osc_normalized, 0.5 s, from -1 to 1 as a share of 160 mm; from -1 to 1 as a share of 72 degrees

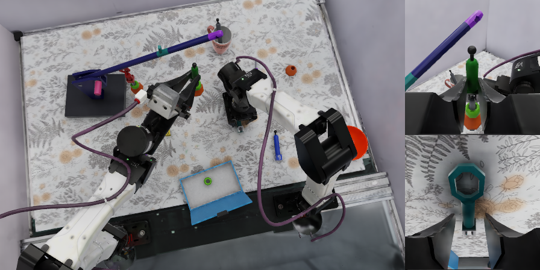R 300 -148 14, 0 0 -100, 0 -100 0, 40. L 356 -10 323, 70 -69 21, -70 -71 0, 14. Camera 116 9 883, 18 -3 -98, -18 -98 0

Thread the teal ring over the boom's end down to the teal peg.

[0.003, 0.007, 0.002, 0.003, -0.001, 0.000, 1.00, 0.000, 0.000, 0.000, 0.000, 0.000, 0.000, 1.00]
